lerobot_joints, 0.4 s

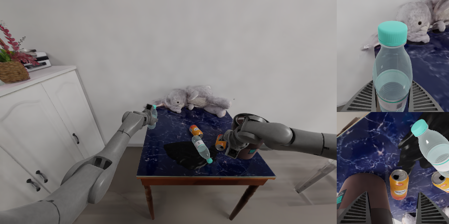R joints 10 -78 -85 -128 -56 -8 67, 564 -327 144, 57 -21 -80, 50 85 14, 95. L joints 17 7 18 -71 -5 46 -1, 826 154 136, 82 -9 -57, -23 -96 -18, 67. Base. Camera 48 28 696, 84 0 -54, 0 -100 0
{"right_j1.pos": 9.5, "right_j2.pos": -77.7, "right_j3.pos": -85.1, "right_j4.pos": -128.3, "right_j5.pos": -56.1, "right_j6.pos": -8.4, "right_j7.pos": 67.4, "right_grip.pos": 79, "left_j1.pos": 16.6, "left_j2.pos": 7.4, "left_j3.pos": 18.3, "left_j4.pos": -70.8, "left_j5.pos": -4.8, "left_j6.pos": 46.4, "left_j7.pos": -1.0, "left_grip.pos": 56, "forward.pos": 0.0, "left.pos": 0.0, "turn_left.pos": 0.0}

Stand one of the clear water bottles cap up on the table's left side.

{"right_j1.pos": 9.5, "right_j2.pos": -77.7, "right_j3.pos": -85.1, "right_j4.pos": -128.3, "right_j5.pos": -56.1, "right_j6.pos": -8.4, "right_j7.pos": 67.4, "right_grip.pos": 80, "left_j1.pos": 16.7, "left_j2.pos": -3.0, "left_j3.pos": 9.7, "left_j4.pos": -62.7, "left_j5.pos": -8.1, "left_j6.pos": 40.8, "left_j7.pos": 9.8, "left_grip.pos": 52, "forward.pos": 0.0, "left.pos": 0.0, "turn_left.pos": 0.0}
